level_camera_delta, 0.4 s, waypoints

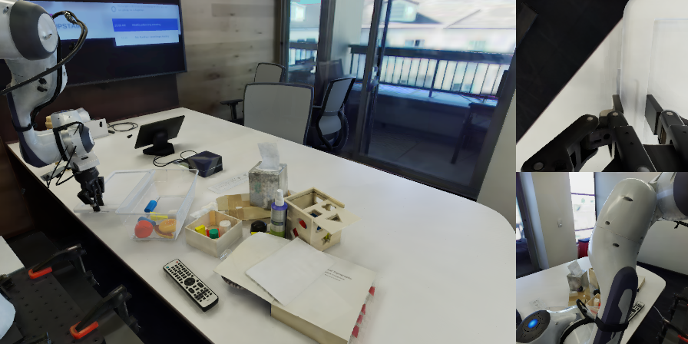R -574 592 965, 8 100 0, 3 -1 100, 27. Camera 649, 0 43 90, 100 1 0

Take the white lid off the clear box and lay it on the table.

R494522492499500509473
